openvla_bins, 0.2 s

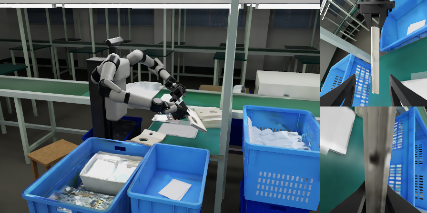R 163 53 1670, 64 35 69, 69 -65 -31, 16. L 136 -54 1823, 20 56 -80, -67 68 31, 45. Camera 812, 0 -94 -34

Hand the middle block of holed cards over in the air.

125 131 120 125 134 132 0 130 127 133 133 123 128 125
